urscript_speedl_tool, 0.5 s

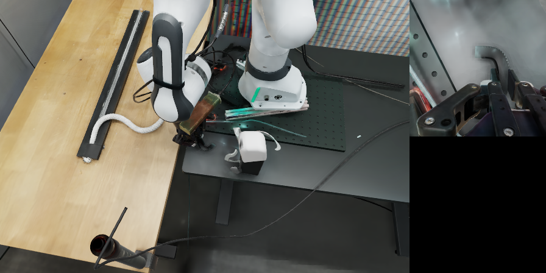R -18 872 417, 34 90 -28, -62 0 -78, 16. Camera 887, 0 89 45, 100 0 0

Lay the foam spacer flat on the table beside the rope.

speedl(in_tool([0.004, 0.018, -0.051, 0.00, 0.00, -0.01]), a=5)
rq_move(255)
